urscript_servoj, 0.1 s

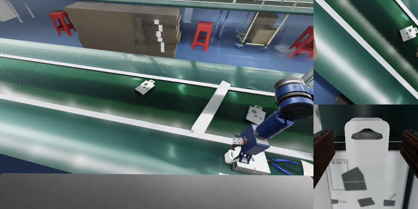R joints -15 9 -135 84 65 -9, 224 -354 103, 0 0 -100, 98 -22 0, 55. L joints -86 10 -86 76 -137 110, 282 482 678, 56 0 -83, 46 -83 31, 75. Torso joints 49. Base. Camera 23 -1 684, 64 0 -77, 1 -100 0
servoj([-0.2597, 0.1582, -2.3601, 1.4699, 1.1413, -0.1654]) # right
rq_move(68) # right
servoj([-1.4934, 0.1734, -1.4930, 1.3181, -2.3895, 1.9181]) # left
rq_move(0) # left
set_torso([0.049])
set_base([0.000, 0.000, 0.0000])

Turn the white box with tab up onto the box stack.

servoj([-0.2225, 0.1335, -2.3731, 1.5081, 1.1639, -0.1819]) # right
rq_move(62) # right
